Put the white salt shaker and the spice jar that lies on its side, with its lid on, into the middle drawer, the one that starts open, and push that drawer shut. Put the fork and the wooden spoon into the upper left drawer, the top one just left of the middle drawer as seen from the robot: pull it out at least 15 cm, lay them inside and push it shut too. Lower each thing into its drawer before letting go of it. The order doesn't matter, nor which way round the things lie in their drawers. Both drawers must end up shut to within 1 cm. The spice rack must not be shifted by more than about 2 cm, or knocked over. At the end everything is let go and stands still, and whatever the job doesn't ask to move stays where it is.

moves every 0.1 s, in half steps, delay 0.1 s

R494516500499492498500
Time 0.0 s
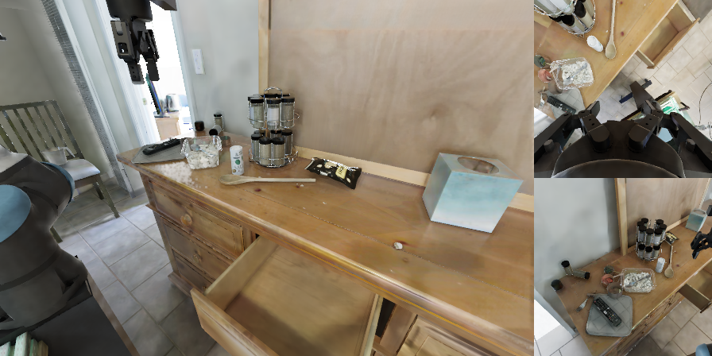C529 R434510380497600500510500401085

R487532503495482495500
R470566502491462489500
R460588503487450486500
R449614504482436484500
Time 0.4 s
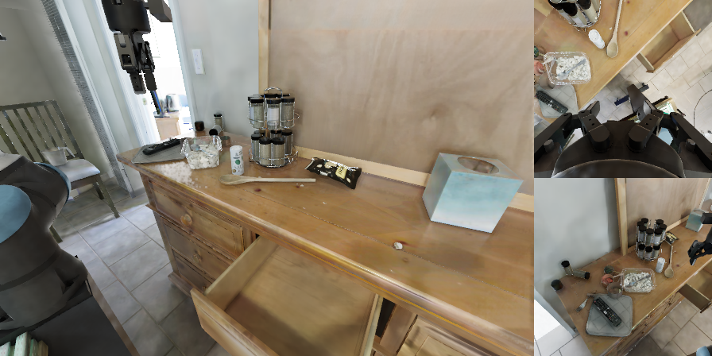C529 R431517380502600496525496403085

R444624507480430484500
R440632506475426487500
R440632506473428486500
R444632507470428487500
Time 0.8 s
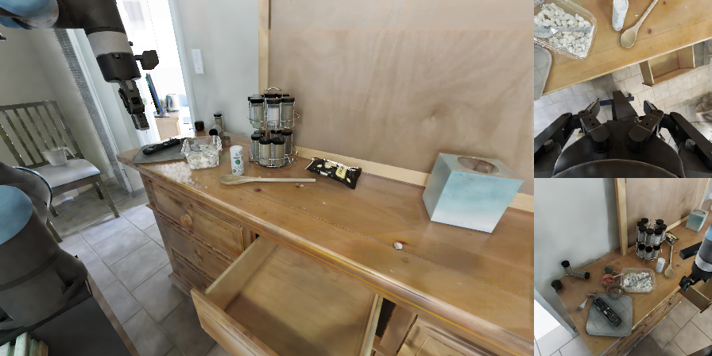C529 R422539382516598487563479425085

R443634509468428489500
R445634510465428490460
R445632511463430492460
R447632512463430492460
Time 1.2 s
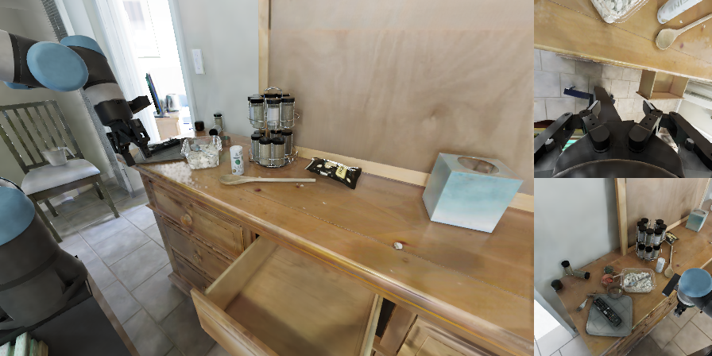C529 R412563384532592479586462466075

R446632514460432493473
R450630515459432491488
R453628518457432490500
R463622527460430487500
